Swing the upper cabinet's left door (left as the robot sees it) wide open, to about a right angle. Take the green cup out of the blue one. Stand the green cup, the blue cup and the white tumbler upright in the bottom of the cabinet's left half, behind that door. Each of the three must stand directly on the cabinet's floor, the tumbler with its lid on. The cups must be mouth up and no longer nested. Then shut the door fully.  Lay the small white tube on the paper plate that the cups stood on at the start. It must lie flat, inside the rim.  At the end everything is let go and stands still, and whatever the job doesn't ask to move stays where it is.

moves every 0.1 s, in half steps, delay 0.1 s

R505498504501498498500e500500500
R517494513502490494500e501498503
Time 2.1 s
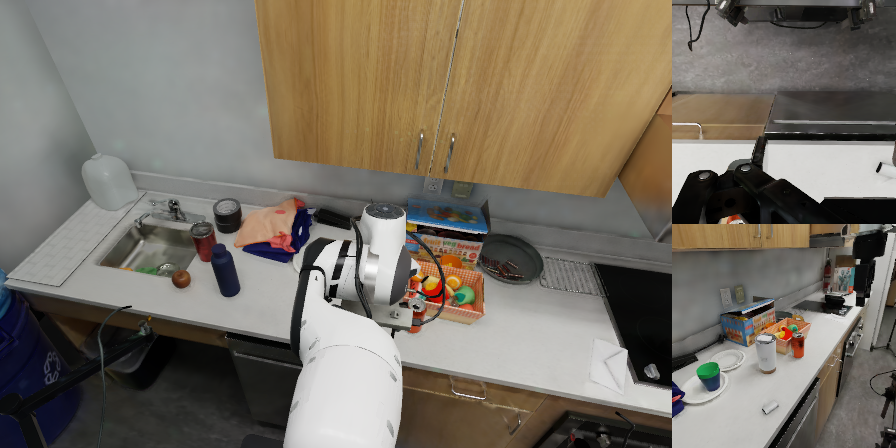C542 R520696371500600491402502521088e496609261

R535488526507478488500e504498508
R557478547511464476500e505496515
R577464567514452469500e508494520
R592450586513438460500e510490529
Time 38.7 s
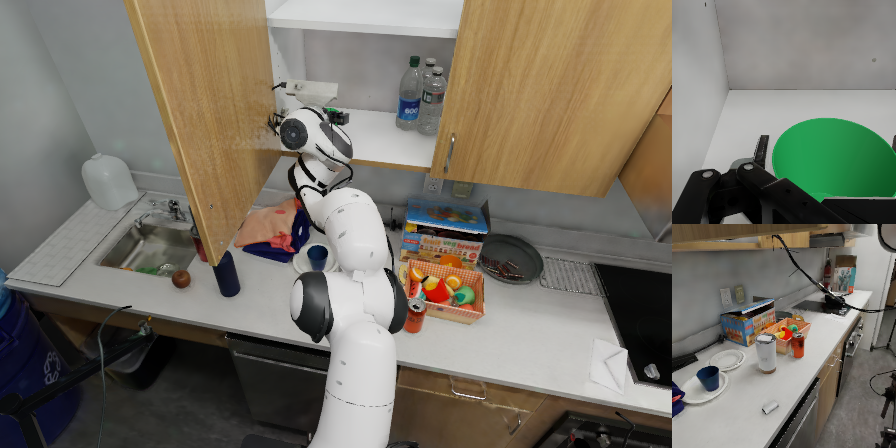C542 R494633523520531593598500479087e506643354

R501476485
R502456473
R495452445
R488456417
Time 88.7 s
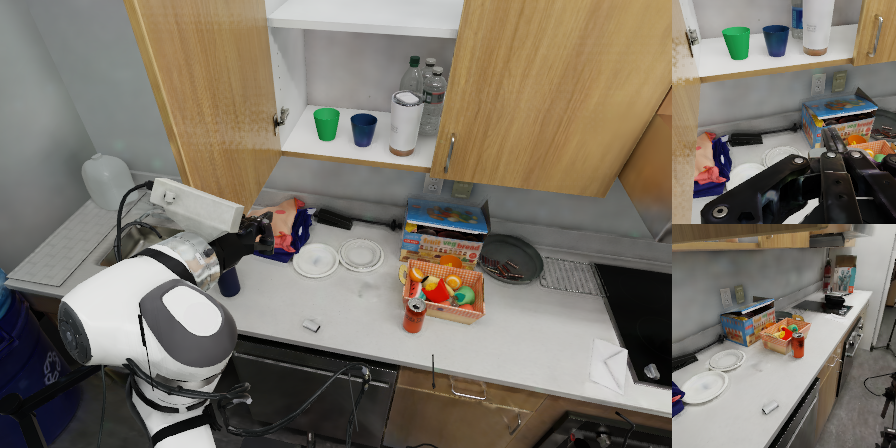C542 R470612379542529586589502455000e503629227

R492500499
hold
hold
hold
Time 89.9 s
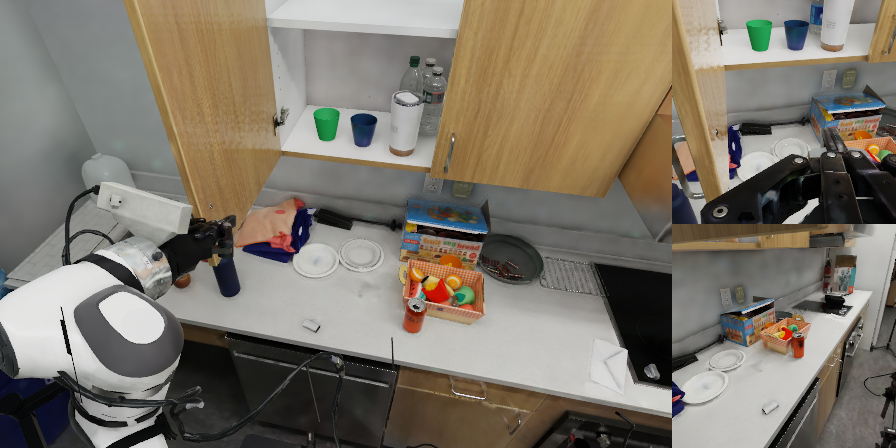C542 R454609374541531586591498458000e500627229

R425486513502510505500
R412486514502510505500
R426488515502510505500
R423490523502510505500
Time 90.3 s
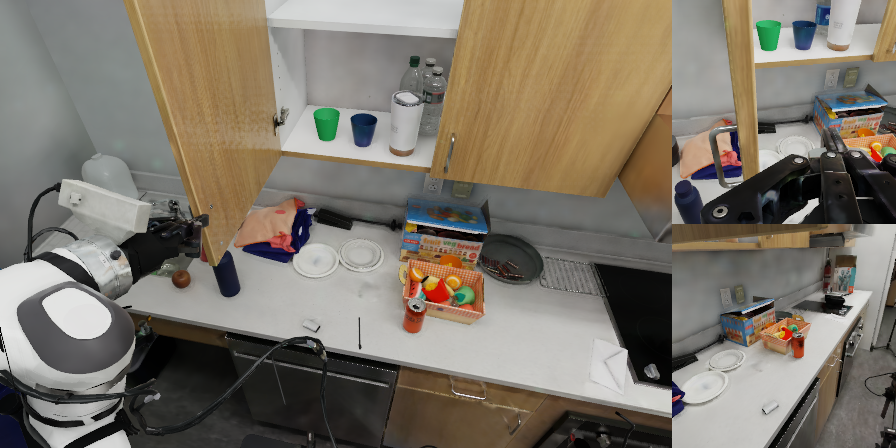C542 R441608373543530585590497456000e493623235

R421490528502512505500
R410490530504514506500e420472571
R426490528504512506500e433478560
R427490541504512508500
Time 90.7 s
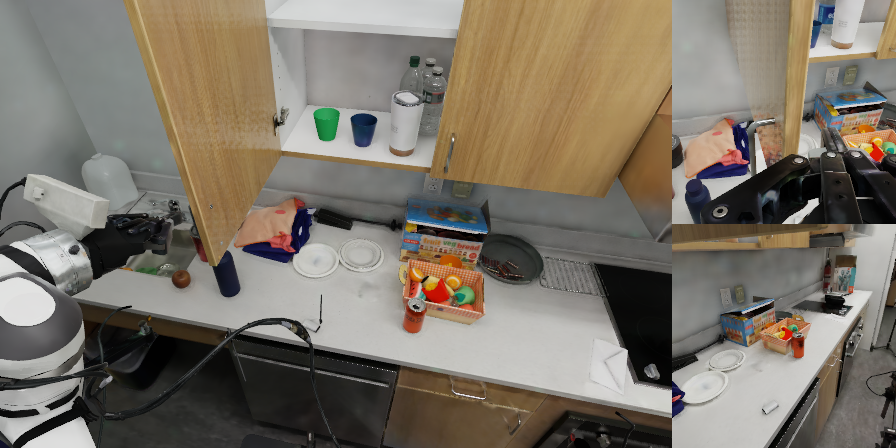C542 R431608375546530583588497452000e485620241

R430490551504512508500
R423490559504514508500
R438490552504512508500
R460488568504508506500
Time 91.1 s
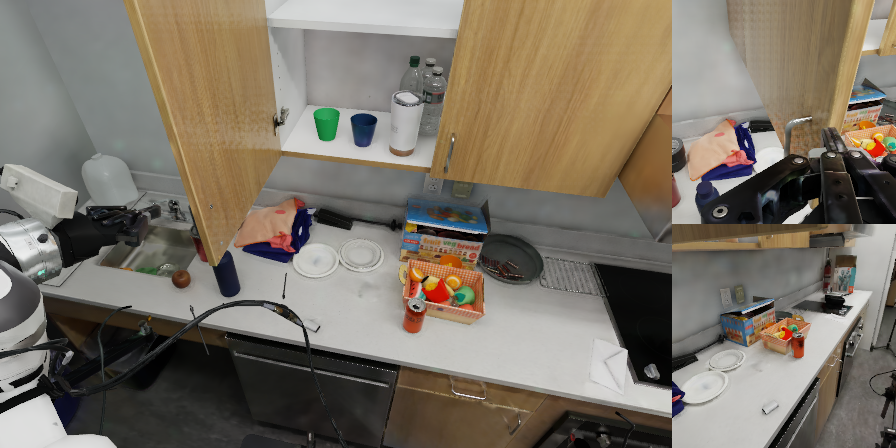C542 R419609381551531580585497447000e474617252

R479484584504506506500
R487484598505506504500
R491484580507504503500
R509484580507502503500
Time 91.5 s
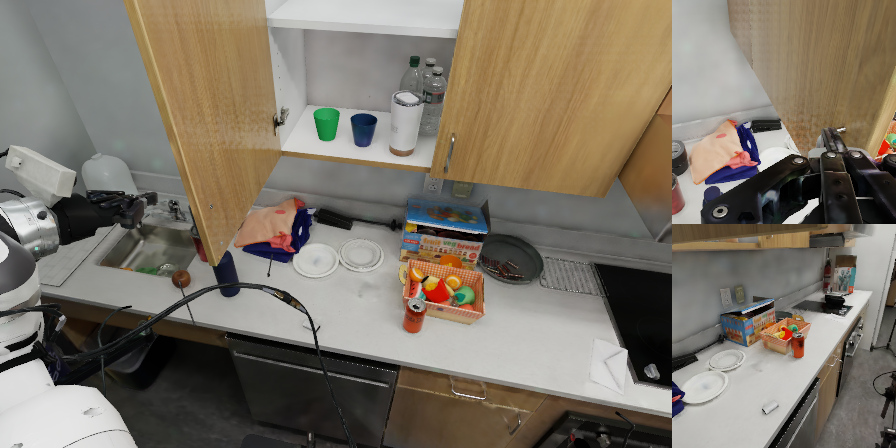C542 R417609392553533578583497445000e469615261

R524484579507500503500
R523486575509500503500
R538488565510498502500
R551488553510496502500
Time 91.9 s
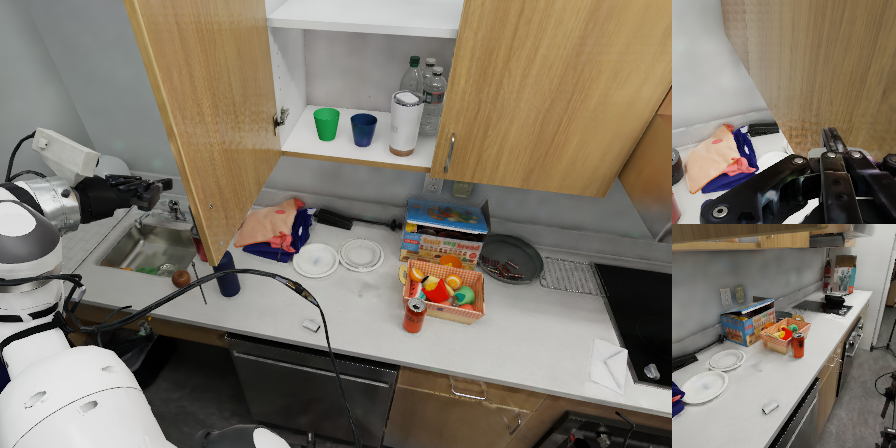C542 R423608401555534577582497443000e469614267

R563490530511496500500
R570496511509496499500
R579500500508494496500
R588498492508494495500
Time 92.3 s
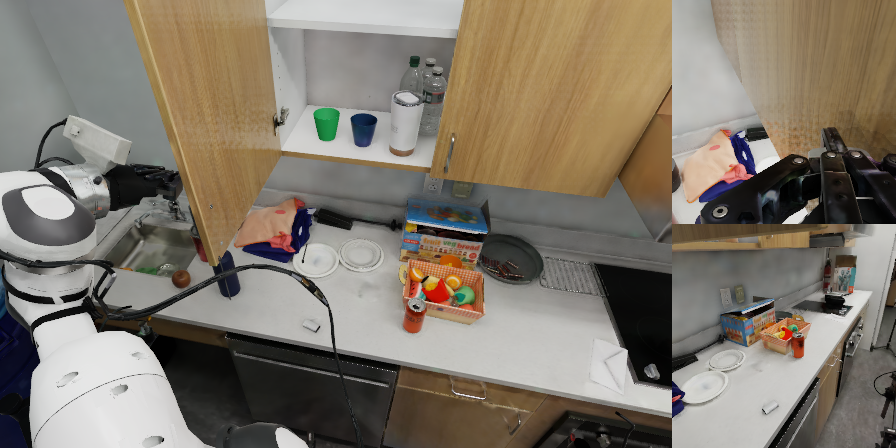C542 R432607404553536577582500443000e473612265

R580496491511496493500
R586498494511496493500
R590498493509494493500
R601498493509494493500
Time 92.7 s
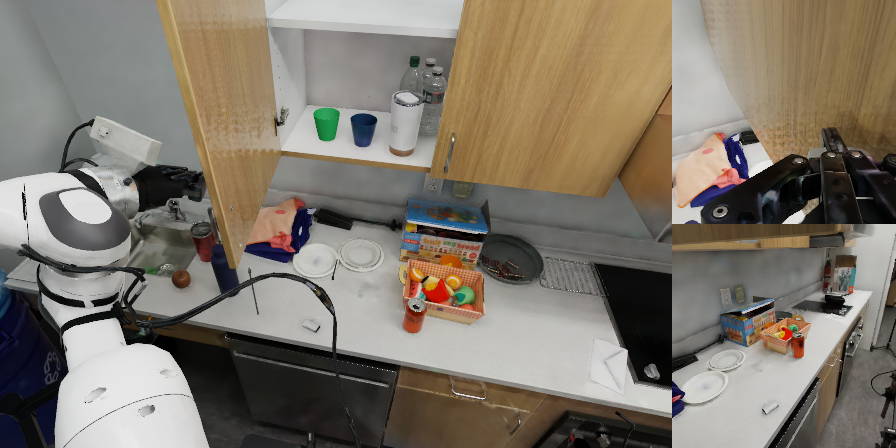C542 R443607404553535578583500444000e478613259

R584498493508496495500
R587500496508496495500
R588502499508494495500
R597502502506494496500
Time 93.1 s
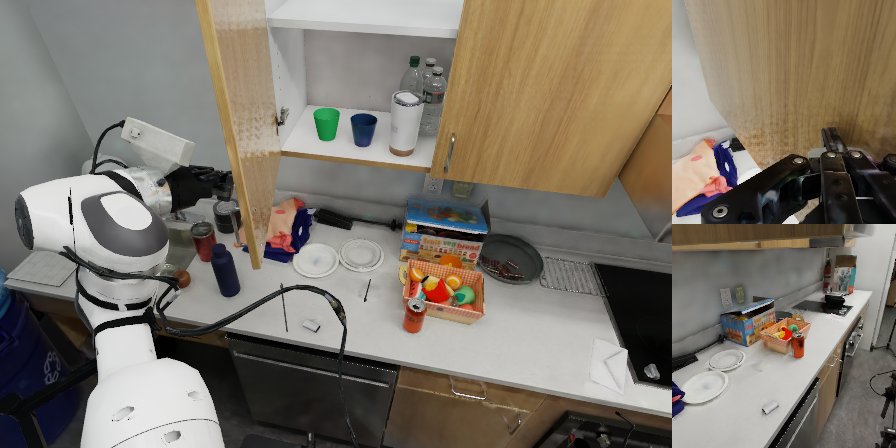C542 R456607404552534578583500444000e481614253

R583500501506494496500
R586500504506494496500
R586500509507494494500
R593502513508494495500
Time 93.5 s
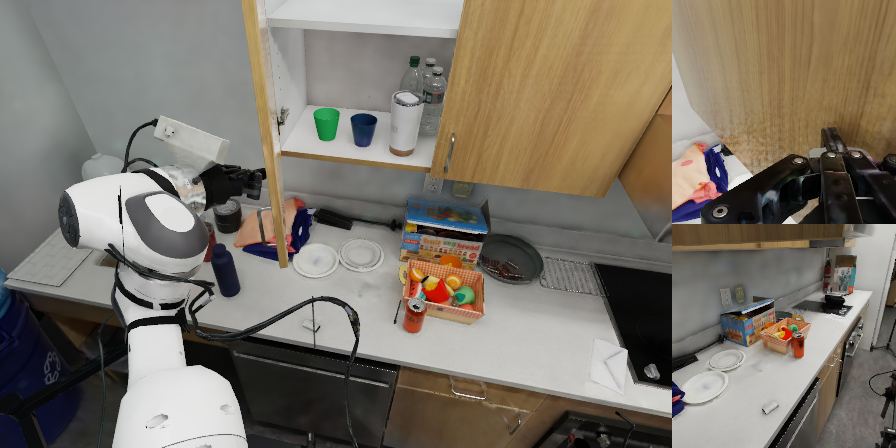C542 R468607406552535578584500445000e484615250

R577502510507494494500
R580502515507494494500e525504479
R582502520506494496500
R587502524506492496500
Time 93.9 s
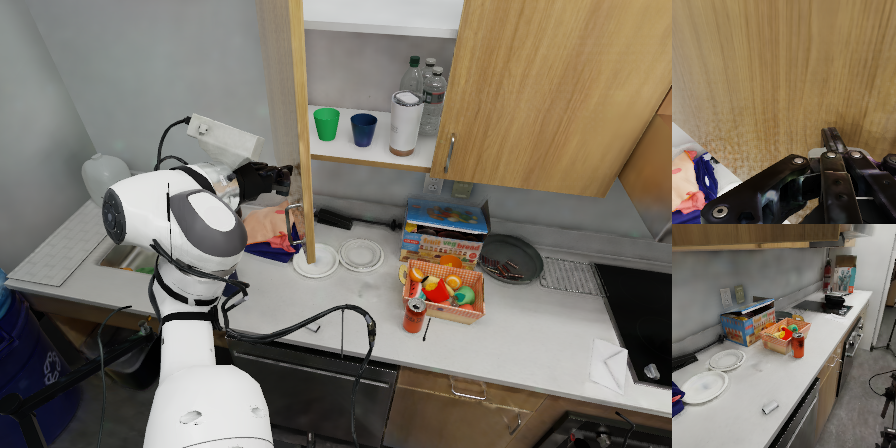C542 R480607408552534579584500445000e486615249

R571502520506492496500
R571502527506492496500
R571504533504492495500
R577504539504492495500
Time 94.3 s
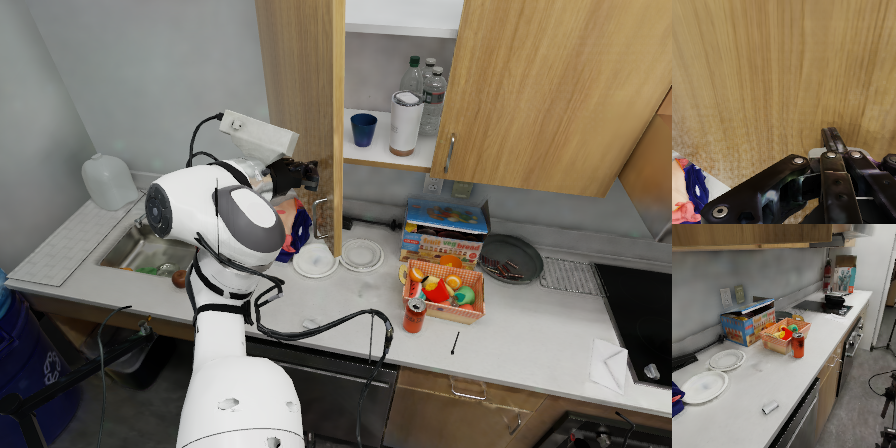C542 R492606412551533580584501446000e489614250

R563504536504494495500
R567504544504494495500
R568504551504494495500
R575502558504492495500
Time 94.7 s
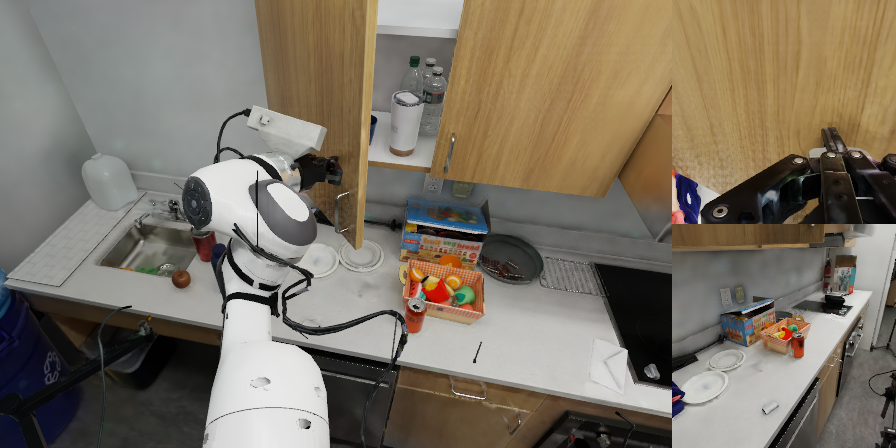C542 R500607416550533580584500447000e490613252

R562502551503492497500
R562500557503494497500
R561496565504494495500
R564492573506492496500
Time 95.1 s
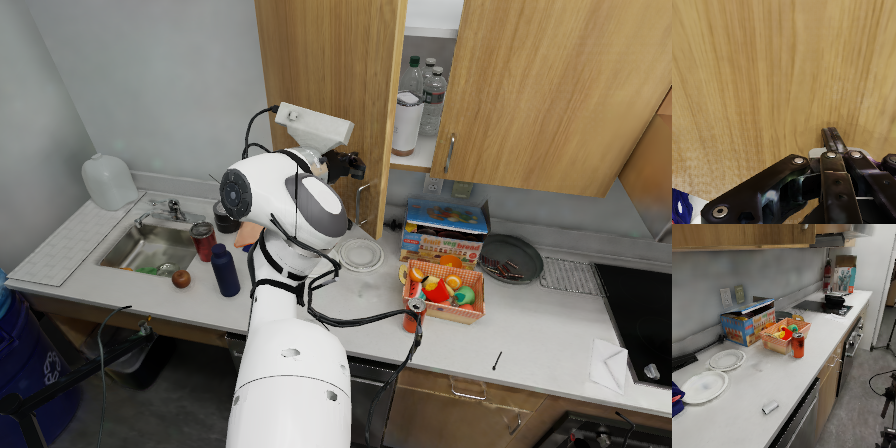C542 R512608423550533580585500447000e492610258

R553492565506492496500
R553492571504492495500
R552492577504492495500
R554492584504492495500
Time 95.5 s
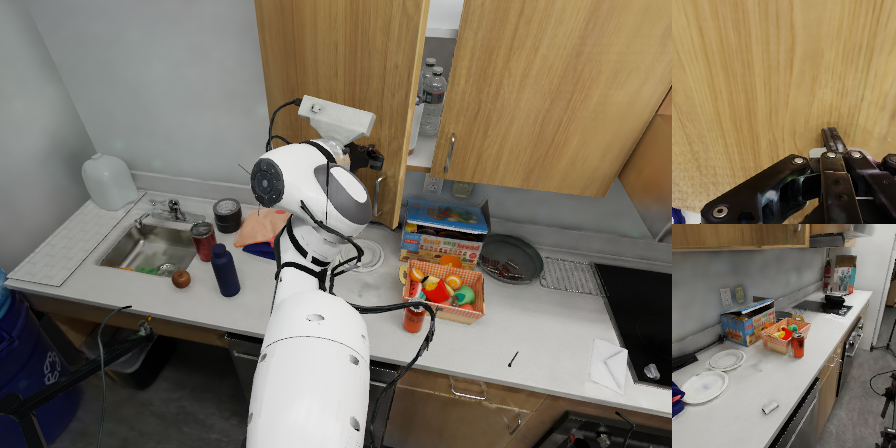C542 R520608430549533581585501448000e493608264

R545492574504492495500
R543492580504492495500
R542492586504492495500
R544490593506492496500
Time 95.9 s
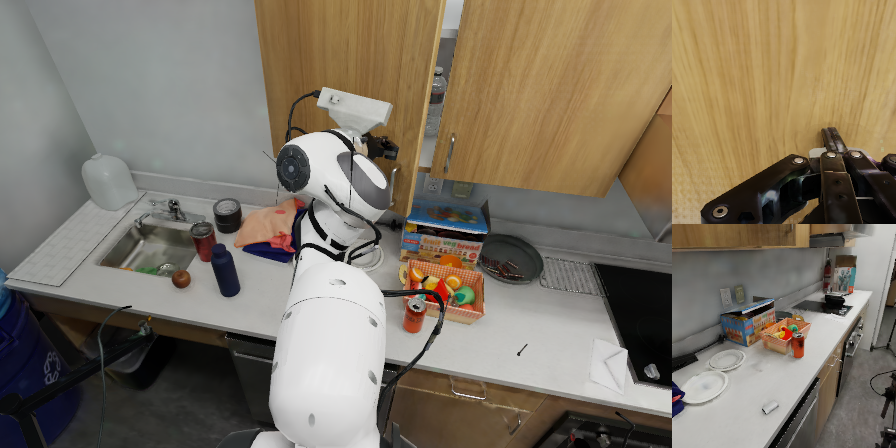C542 R528608441548533581586500449000e496606275

R536490580506492496500
R534492587506492496500
R532490591504492495500
R533490600504490495500
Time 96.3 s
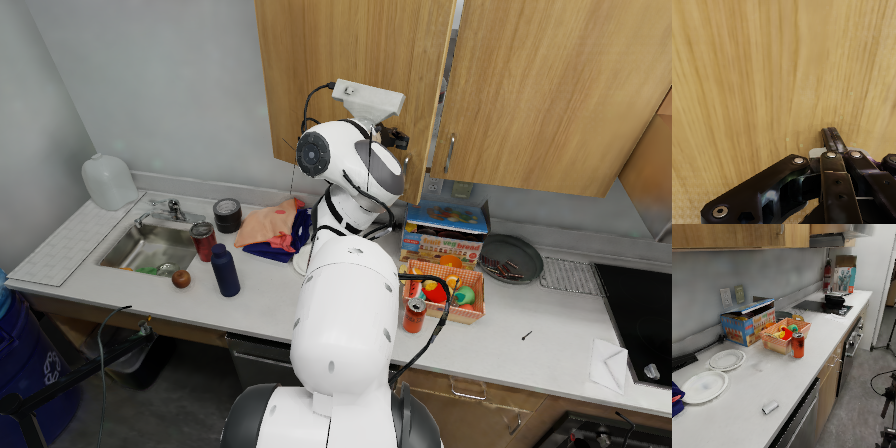C542 R534608451548533581586500449000e499605285

R525490586506490496500
R523490588505490498500
R519490582505492498500
R514488576505492498500
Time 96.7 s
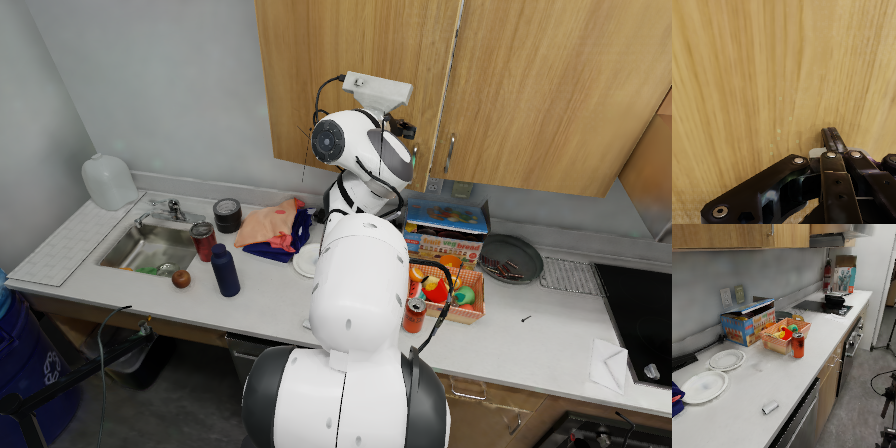C542 R539608462548533582586500450000e502605295

R510488570505492498500
R506488553505492498500
R504490546504492500500
R500490540504492500500
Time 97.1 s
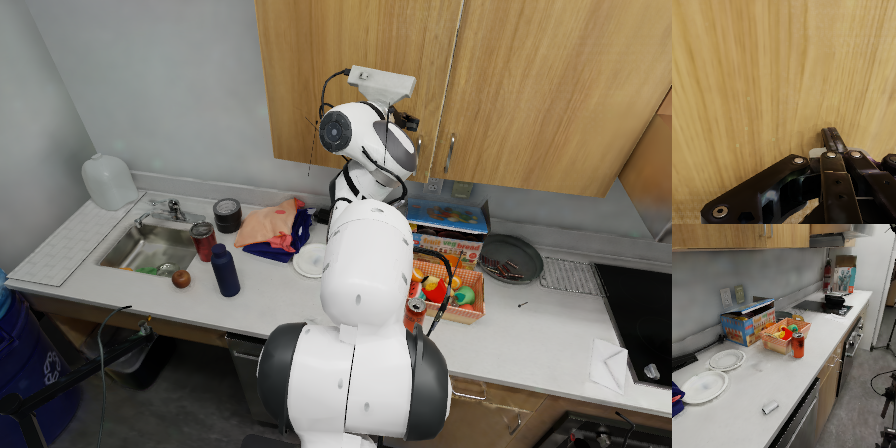C542 R541608468547533582587499450000e504606302

R499490536504492500500
R498490533505494498500
R499490532505494498500
R499490532505494498500
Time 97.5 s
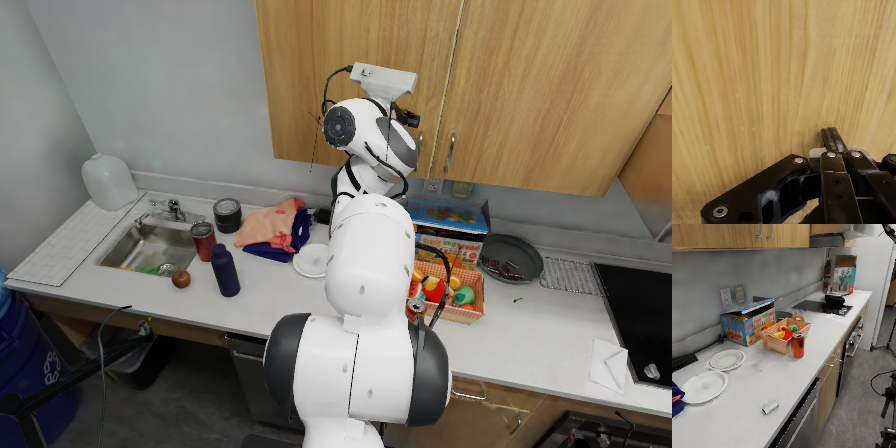C542 R542608472547533582587500451000e505607306

R499490532505494498500
R497490526505494498500
R495492519505494498500
R495492519505494498500
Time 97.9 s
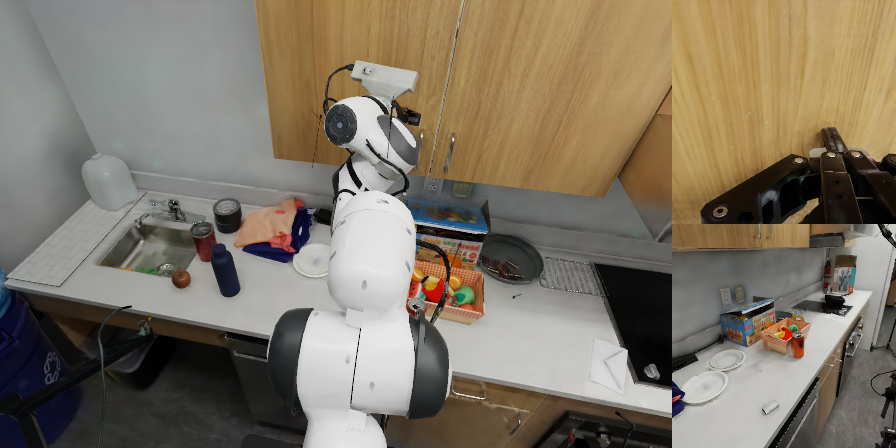C542 R543608474547533582587500451000e506608308

R495492519505494498500
R495492519505494498500
R495492519505494498500
R495492519505494498500
R495492519505494498500
R495492519505494498500
R489498489500498500500
R482506461497504503500
R475520435491510507540
R465534412485516511540
R456546396484520515540
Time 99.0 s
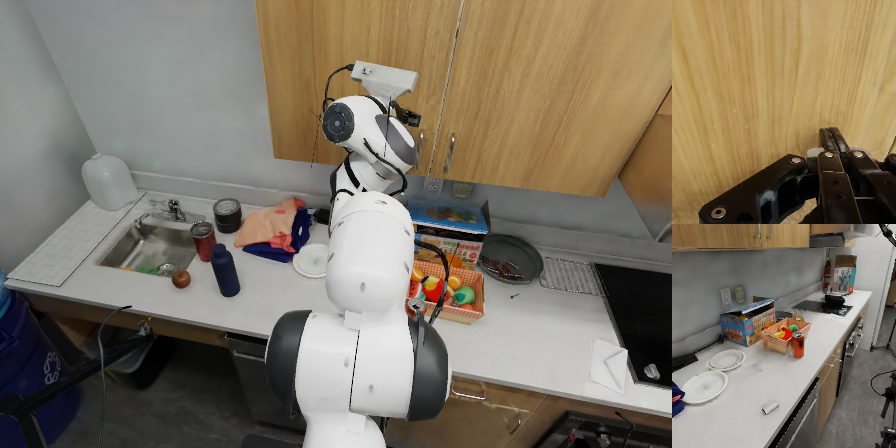C542 R542610470549537579585499447012e505607305

R461538411489516513540
R462552418487518517536
R464568425486522520527
R466572432486524520518
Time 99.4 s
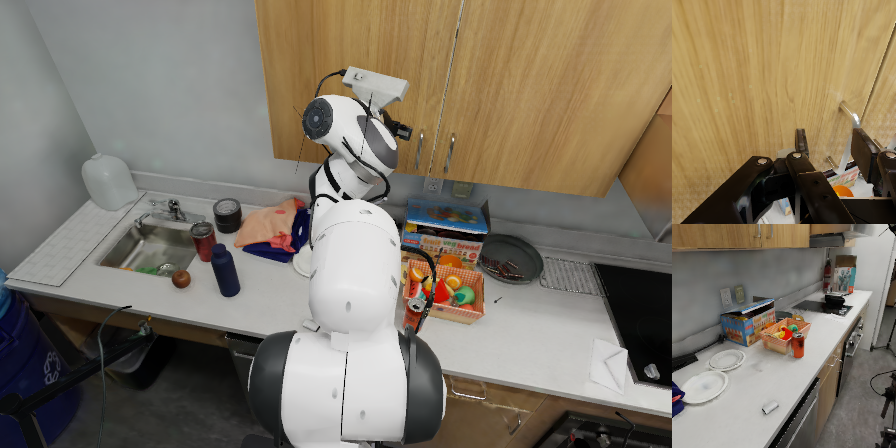C542 R538614461553545572580500440042e502606299

R459578438485526522509
R458582442486528525500
R461574449488526521500
R461574449490526522500
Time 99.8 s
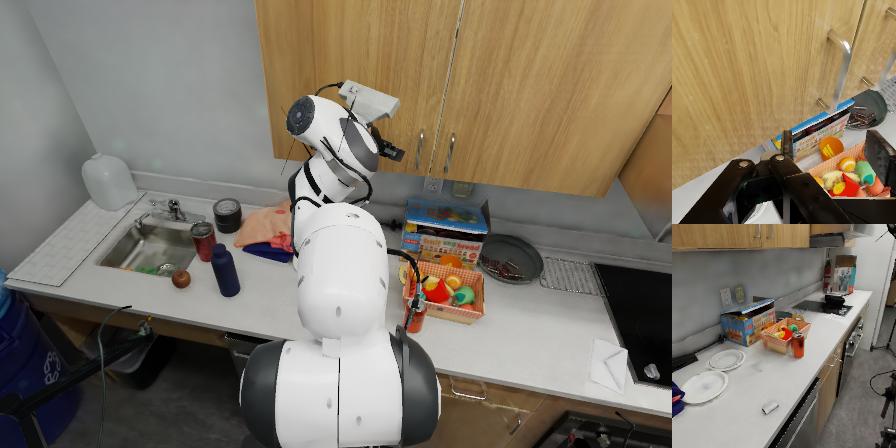C542 R533626454556558559572502430056e500606298

R462578452489528524500
R467572458490526522500
R465574461490528522500
R463578463489530524500
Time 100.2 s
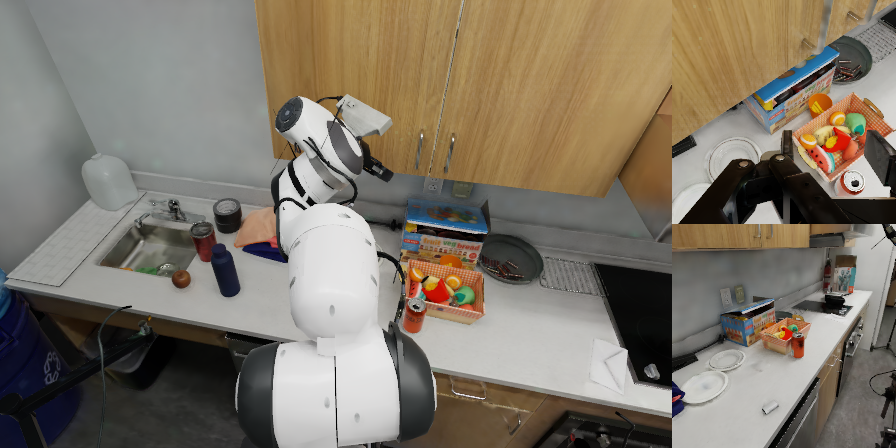C542 R528637448556568547562503421056e499606298

R465572468492528522500
R464572470492528522500
R464572470493530525500
R467564473493528523500
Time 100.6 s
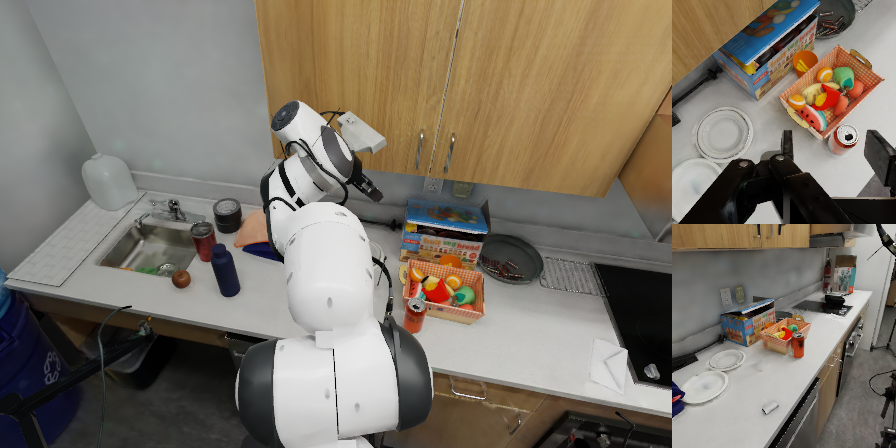C542 R522651441552579532549503413056e499606301

R466566472493528523500
R464570471495530526500
R467564475496530522500
R467568473495530524500
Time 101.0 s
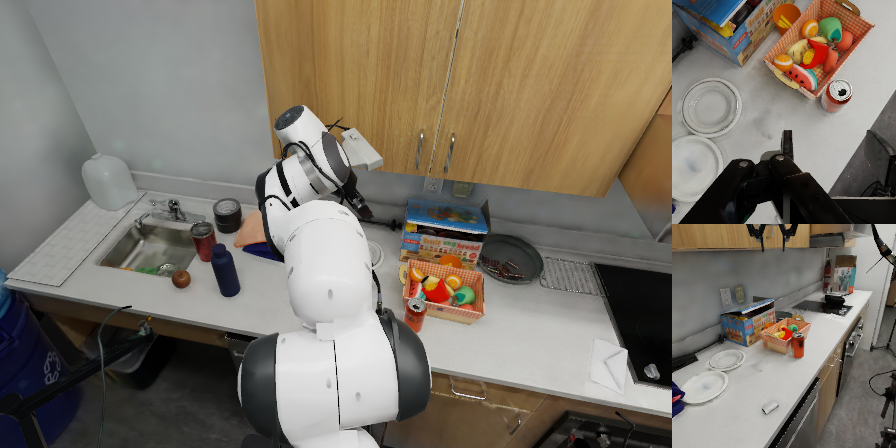C542 R518660437546586522538503408056e499607303

R465572468495532524500
R469566469496530522500
R470570467498532523500
R468576465499532525500
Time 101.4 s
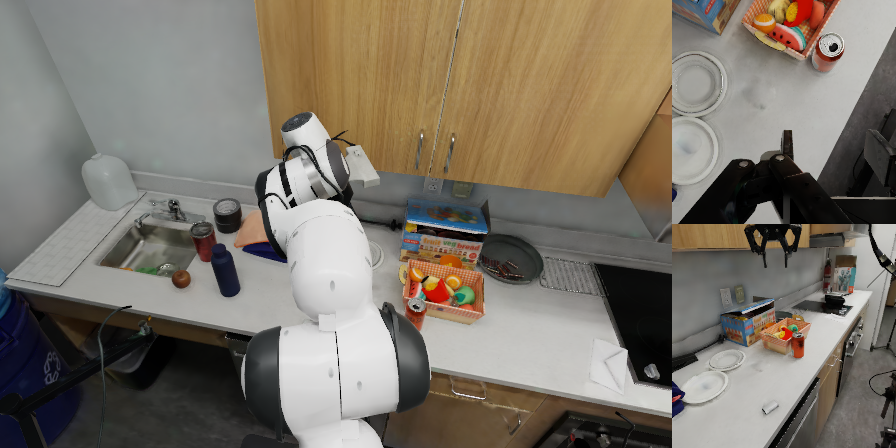C542 R512671433536592512525503403056e500607305

R474568467500530523500
R478572466502532524500
R480576469504534525500
R484572475505532521500
